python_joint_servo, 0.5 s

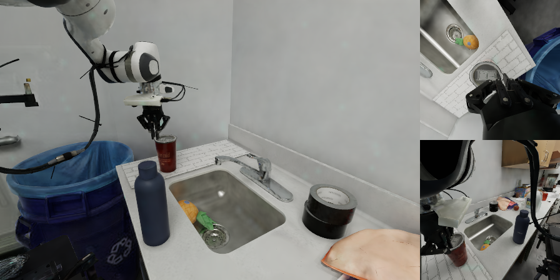R joints 25 32 11 -94 -7 124 2, 565 383 157, -1 0 -100, -59 81 1, 14. Camera 173 -342 447, 65 67 -36, 71 -70 -1
arm.servo_j([0.432, 0.551, 0.191, -1.634, -0.118, 2.168, 0.042])
arm.gripper.move(0.014)

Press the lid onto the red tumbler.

arm.servo_j([0.437, 0.551, 0.188, -1.628, -0.116, 2.163, 0.041])
arm.gripper.move(0.028)
